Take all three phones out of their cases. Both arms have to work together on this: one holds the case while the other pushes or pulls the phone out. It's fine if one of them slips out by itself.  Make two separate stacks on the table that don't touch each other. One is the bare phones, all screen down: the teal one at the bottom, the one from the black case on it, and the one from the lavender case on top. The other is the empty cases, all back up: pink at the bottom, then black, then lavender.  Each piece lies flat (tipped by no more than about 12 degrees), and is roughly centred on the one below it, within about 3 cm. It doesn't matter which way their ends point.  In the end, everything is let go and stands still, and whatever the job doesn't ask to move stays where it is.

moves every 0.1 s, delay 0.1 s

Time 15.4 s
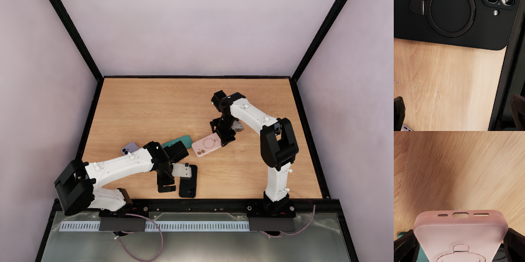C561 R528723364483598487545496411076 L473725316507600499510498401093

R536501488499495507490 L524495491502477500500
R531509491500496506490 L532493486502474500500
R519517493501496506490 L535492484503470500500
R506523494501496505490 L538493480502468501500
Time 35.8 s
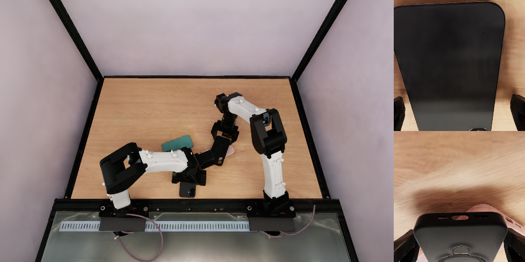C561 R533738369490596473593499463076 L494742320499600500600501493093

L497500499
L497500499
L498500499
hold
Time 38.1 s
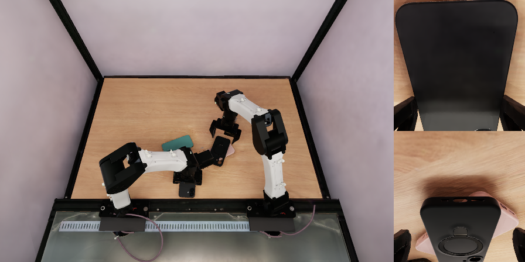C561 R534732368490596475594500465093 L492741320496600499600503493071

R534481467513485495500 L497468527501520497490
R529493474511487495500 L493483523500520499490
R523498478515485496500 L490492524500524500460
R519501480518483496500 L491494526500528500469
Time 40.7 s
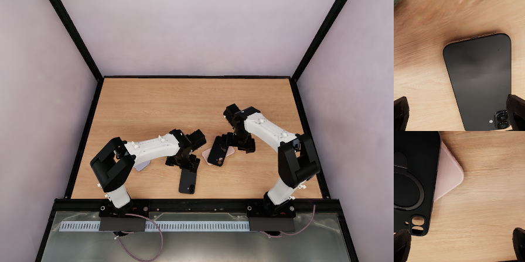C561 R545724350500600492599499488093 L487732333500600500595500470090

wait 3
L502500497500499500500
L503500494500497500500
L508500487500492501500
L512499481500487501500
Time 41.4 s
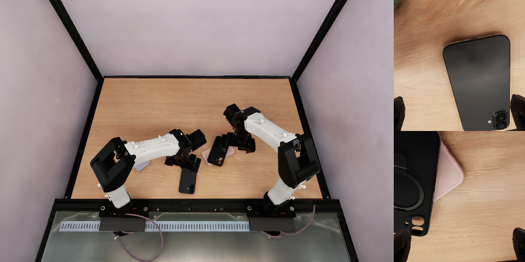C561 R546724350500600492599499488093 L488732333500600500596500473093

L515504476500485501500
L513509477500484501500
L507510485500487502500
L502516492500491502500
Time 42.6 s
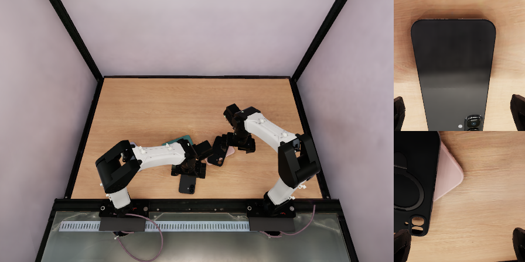C561 R546724350500600492599499488093 L494736326502600501599498490094

L495521496499501504500
L494518495499501504500
L493515495499501504500
L492514494498501504500
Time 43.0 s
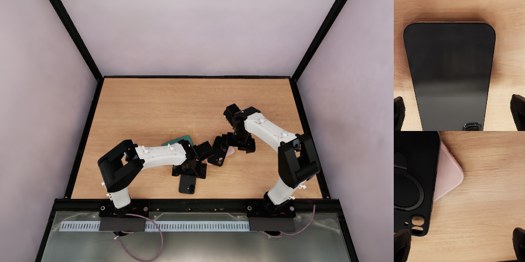C561 R546724350500600492599499488093 L494738327502600502599498490094

L492514494498501504500
L492514494498501505500
L493512494498501504500
L496507496499501503500
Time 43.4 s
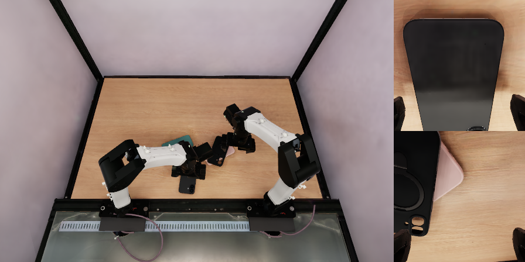C561 R546724350500600492599499488093 L493740326500600501599500490094

L498502498
hold
hold
hold
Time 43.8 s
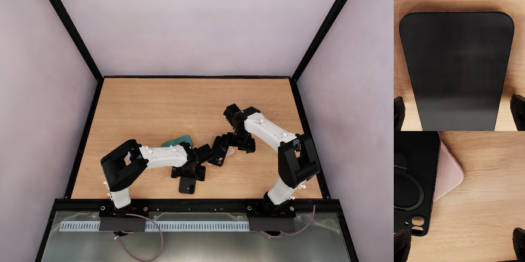C561 R546724350500600492599499488093 L493742325499600500599501489094

hold
R501500494501499499500 L500501500500500500460
R501500488502498499500 L500501500500500500460
R503499474505495499500 L500501500500500500460
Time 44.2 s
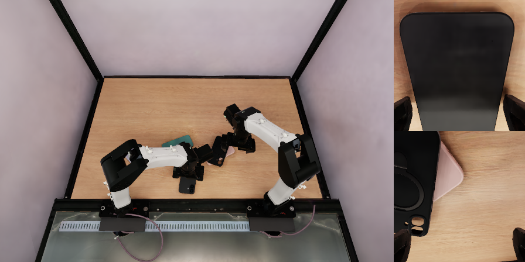C561 R546724349499600492599500488093 L493742325499600501599502489076

R503498465508493499500 L500501500500500500460
R502498466508492499500 L500501500500500500460
R501498466509492499500 L500501500500500500460
R503500467509493498500
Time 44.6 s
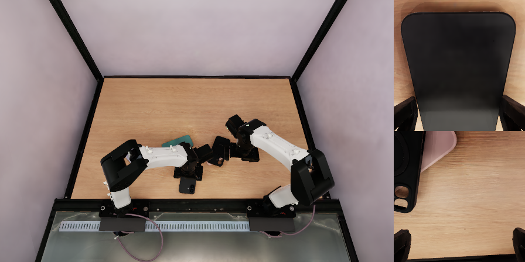C561 R547723337499600499600501495093 L493742325499600501599502489071

R504502461510492497500
R498500459512491498500 L499497499
R493499461513491498500 L499493499
R490500465512492498500 L499490500
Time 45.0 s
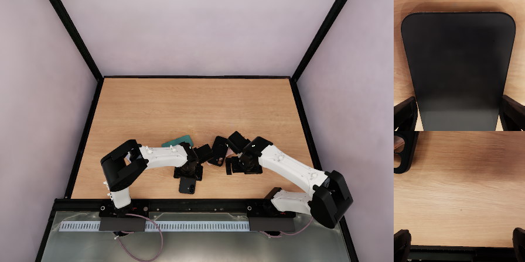C561 R547723325497600508600502506093 L493742325499600501599502489071

R481502475512494498500 L499480502500501500490
R473503484512495498500 L499469504500503500490
R466503491513496498500 L498461505500504499490
R459503497514496500500 L500462514501509497490
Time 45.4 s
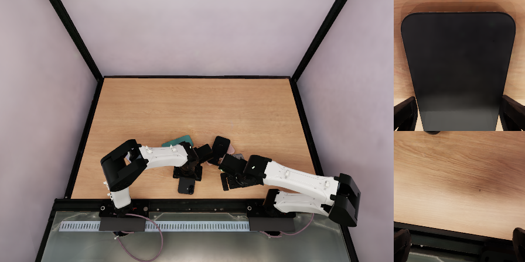C561 R541723314495598517598501520093 L492740325496600499599504489071

R452500502515496502500 L498468520501514496490
R445496506515496505500 L494475525501517496490
R439490507516495508500 L494480526501520497490
R438491506516494508500 L495481525501521496490
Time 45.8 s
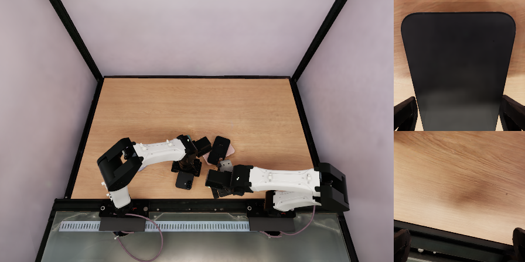C561 R530726311496597526596496528093 L490735330496600499598503479071

R439492504516492508500 L498482526501522496490
R439493504515492508500 L498483527500523496490
R438492503515491508500 L497485527500523496490
R438491503515491508500 L497488527499523496490
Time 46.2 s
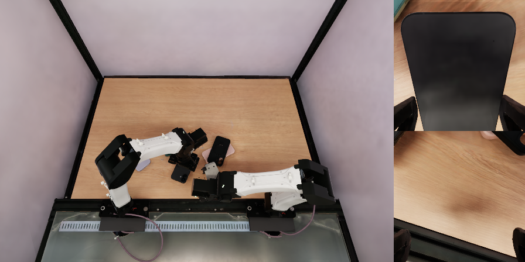C561 R516726311489593535593497536093 L488733337498600500593502462071

R437491502515490508500 L496490525499523497490
R437492501515489508500 L497490525499523497490
R438492500515488508500 L498489525499523496490
R437492499515488509500 L498488525499523496490
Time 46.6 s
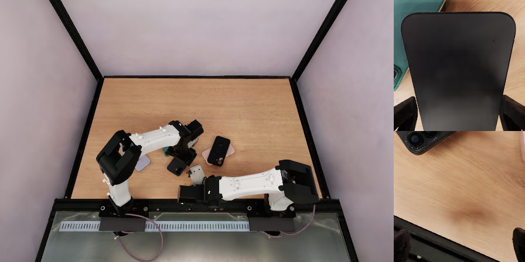C561 R501726310481589542590498543093 L485733344498600500584502446071

R437492499515488509500 L497488526499523496490
R436492498515488509500 L497488525498523496490
R435491498515488509500 L497488525498523496490
R435491497515487510500 L497488524498523496490
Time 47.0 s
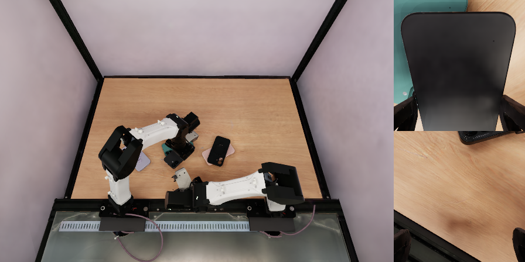C561 R486726309472583547585499552093 L482733351498600500573501431071

R436490496515487510500 L497488524498523496490
R436490496515487511500 L497488524498523496490
R439490495514488510500 L497489523498522495490
R444490495513490510500 L497489521498521495490
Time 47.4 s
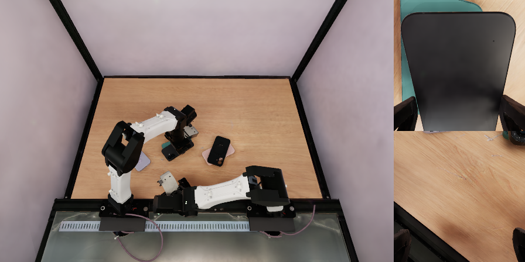C561 R471727308461577551579499561093 L480733359498600498558500419071

R458489496510493508500 L499489514498516496490
R465489497509494507500 L501496510498512496490
R471489497508495507500 L503501507498509496490
R472490497507496506500 L503505507498507496490
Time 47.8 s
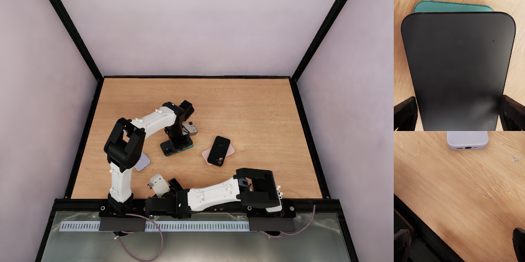C561 R461726307453571552574499567093 L478734362497600497546498411071

R476492497506497505500 L504502507499505495490
R480492497505498504500 L505501507500503495490
R484492497505499504500 L506500506501502494490
R486493497505499504500 L505502504500502495490
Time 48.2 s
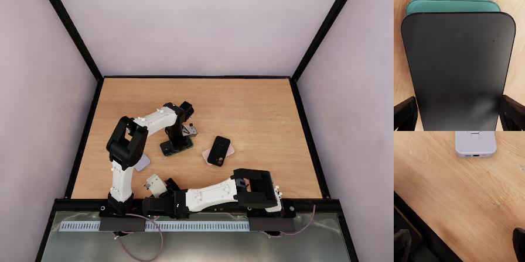C561 R459726307452570552573499568093 L478736363497600496543498410071

R486493497505499504500 L504504503500501495490
R486494497504499504500 L503505502499501496490
R488495497504499503500 L503505502499501496490
R492496498502500502500 L504503502499501496490
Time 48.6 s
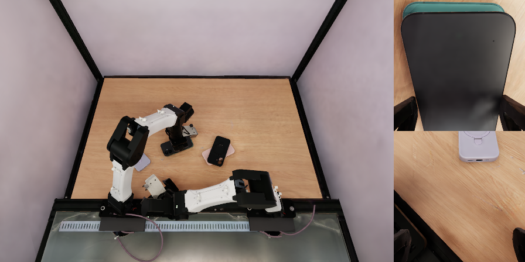C561 R456725307449568554572499569093 L478739364498600497542498409071

R497497500 L504500502499500496490
L503499501499500496490
L502499500498500496490
L502499500498500496490
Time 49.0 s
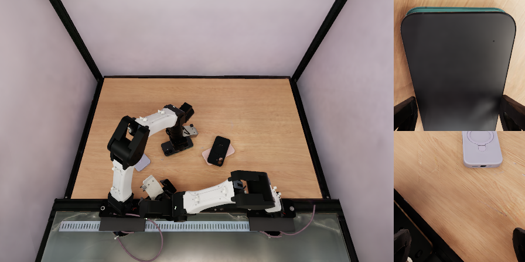C561 R455724307449566555572499569093 L478739364498600498542499409071

L502499499498500497490
L501499499498501497490
L502499499
L502499499
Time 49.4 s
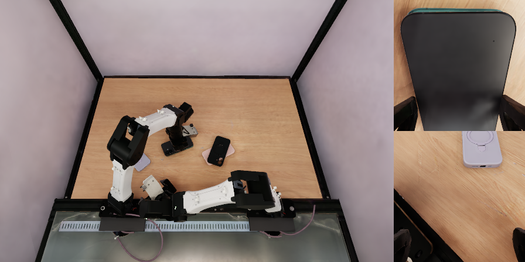C561 R455724307449566555572499569093 L478739364500600497542497409071

L501499499
hold
hold
hold
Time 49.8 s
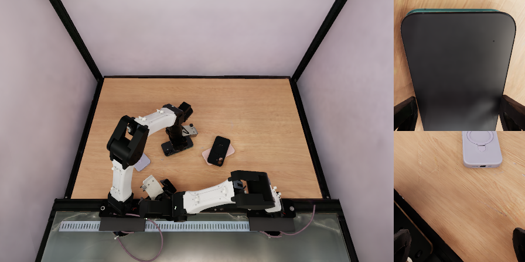C561 R455724307449566555572499569093 L478739364501600496541496409071

hold
L501499500500499500524
L501499500500499500524
L501499500500499500523
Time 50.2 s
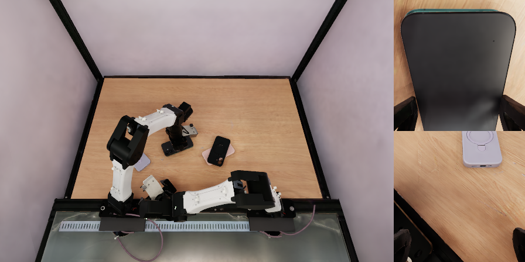C561 R455725307449566555572499569093 L479739364502600496541495409082

hold
hold
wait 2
L499494501
L499489501
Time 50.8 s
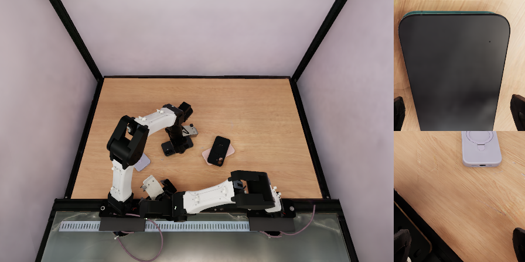C561 R456725307449566555572498569093 L479739364502600495541495409093

L499479502
L500469503
R497500505 L490465502503496500500
R495501510 L479465500503492500500
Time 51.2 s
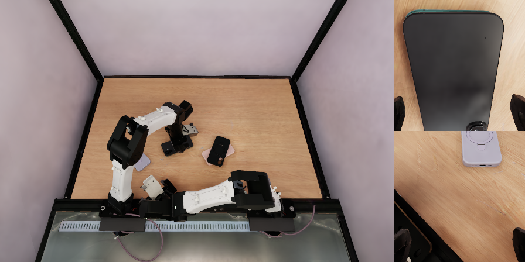C561 R456725307449566555572499569093 L479736364501600494542494409093

R489501522 L464471497503486500500
R484502535501499500500 L453479496503481501500
R482501536 L456489494501483502500
R479503538 L459494494501483502500
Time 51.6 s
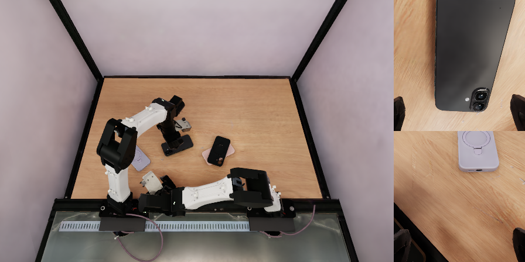C561 R454725312450567555573499568093 L470729364503600495553495415093

R477503536501497501500 L463494496502484501500
R474502537501496501500 L461494496503484501500
R473502542501496502500 L458492499505482501500
R474502543502496501500 L456492500506481501500
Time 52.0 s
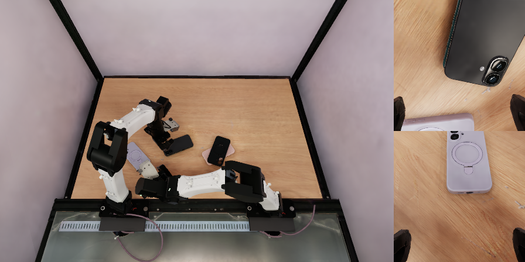C561 R449726326451568555574499568093 L457728361502600493568494427093

R477501534502496501500 L462494501505483501500
R481501524502496501500 L460495501505483501500
R485500516501496501500 L459495501505482502500
R487500511501497501500 L463496500504485502500
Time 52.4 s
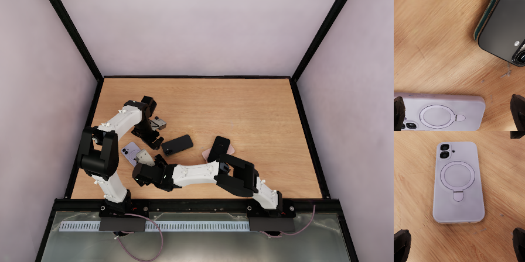C561 R445727334451567555573498568093 L446727360503600495579494439093

R489499508501497502500 L460495500505483502500
R493501507 L459495500505483502500
R495502505 L462496498504485502500
R495501504 L459495499504484502500
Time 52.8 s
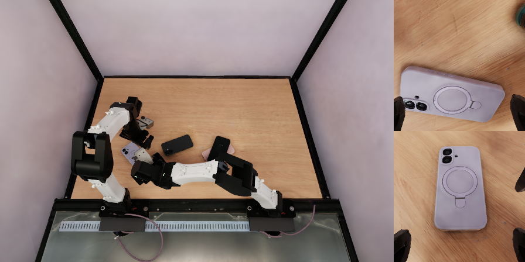C561 R443727336449567554572498570093 L435727359503600496589495454093

R495501505 L458495498504483503500
R495502505 L462496497503485503500
R496502504 L460496497503484503500
R497501503 L462496497503485503500
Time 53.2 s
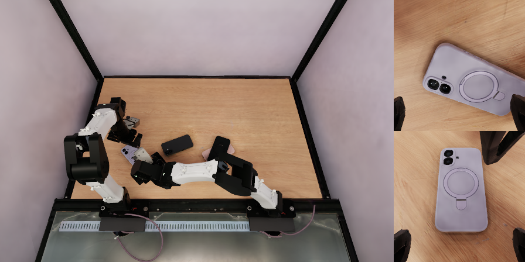C561 R442727336448567554571499570093 L423726359503600497595496470093

R498499501 L462496497503485503500
R498497500 L465496497503486503500
R499498500 L472496498502489503500
L477496499502491503500
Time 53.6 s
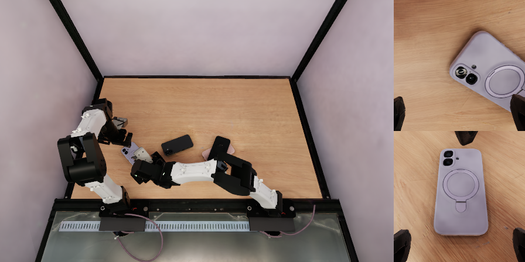C561 R442727337448566554571498571093 L412726357503600498599497485093

L480496500502493503500
L482496501502494503500
L484496502502495503500
L484496503502495503500
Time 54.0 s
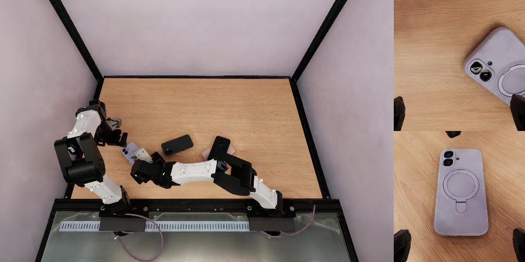C561 R442727337448566554571498571093 L408726356503600498600497493093

L485496503502495503500
L484496503502495503500
L487497503502496503500
L489497504502498503500
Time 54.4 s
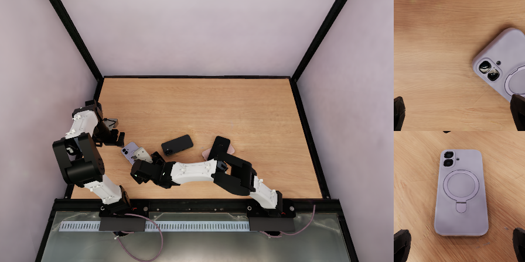C561 R442727337448566554571499571093 L405726356502600499600498497093

L492497504502499503500
L493497504502499503500
L493497504502499503500
L493497504502499503500
L493497505502499503500
L495497504
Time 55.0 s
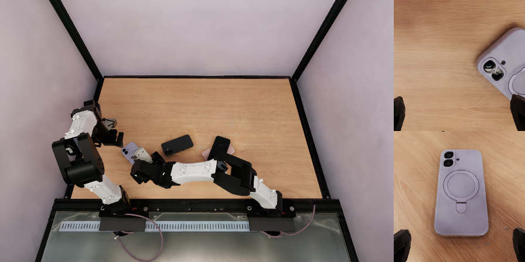C561 R442727337448566554571499571093 L404726356501600499600499498094

L497498503
L499500502
hold
hold
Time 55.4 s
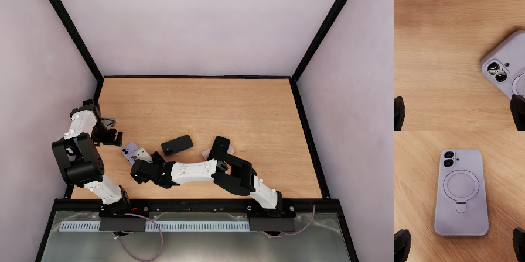C561 R442727337448566554571499571093 L403725357500600499600500499094

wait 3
R498503503 L500506500
R495507506 L500512501499501499500
R491515510500501500500 L500517502
R491524513 L500522500
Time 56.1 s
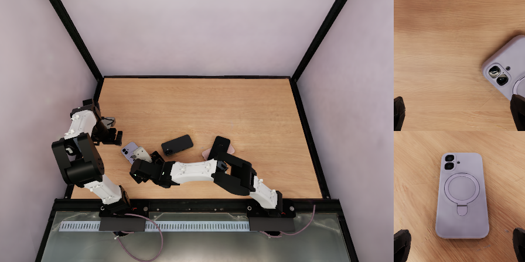C561 R441726337447565554571499570093 L402725358499600501600501499094

R493527511 L501521498497502499500
R496526507 L502517496497502499500
R496519503 L502512495
R495513501 L502510494497501499500
